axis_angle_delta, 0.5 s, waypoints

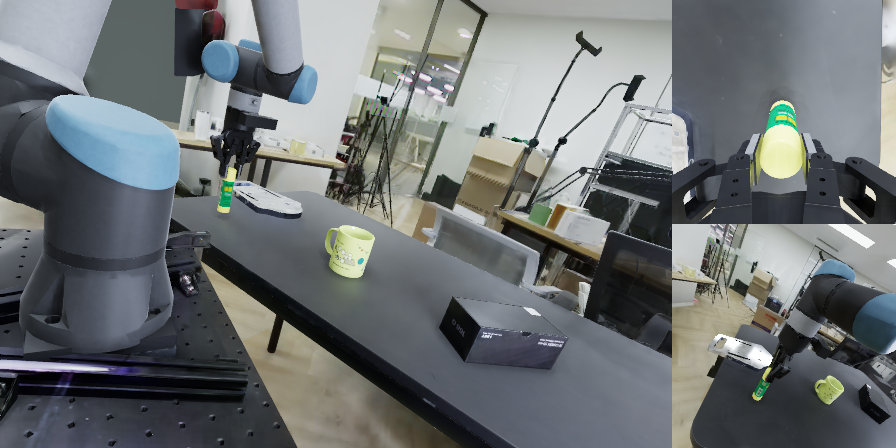R 300 470 107, 1 3 -100, -96 -27 -1, 28. Camera -49 -440 349, 59 75 -30, 80 -53 27

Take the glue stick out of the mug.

position: 0.0 0.0 -1.1; rotation: -0.73 0.58 0.35 0.1; gripper: 0.0
